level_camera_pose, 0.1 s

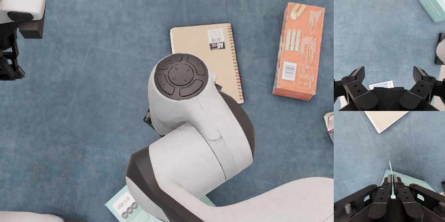R 17 854 203, 0 100 -1, 90 0 -44, 3. L -249 702 322, 1 100 -1, -1 -1 -100, 85. Camera 1020, 0 96 29, 100 0 0
R504713301500600499590500456003 L438675331501600499499499400085

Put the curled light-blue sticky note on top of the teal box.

R501712290500600500589500454000
